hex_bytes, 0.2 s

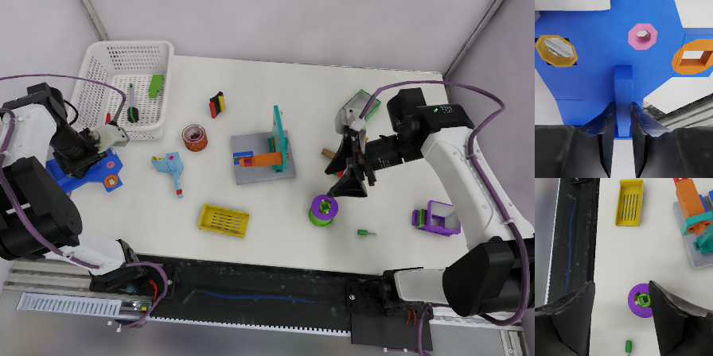R 141 605 311, -88 47 -5, 6 22 97, 57. L -454 722 390, -3 99 12, 56 11 -82, 14. Camera 829, 1 89 46, 100 -1 0

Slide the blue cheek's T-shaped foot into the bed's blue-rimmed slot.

80080080080080080055F82B81976D88A89D80FFFF
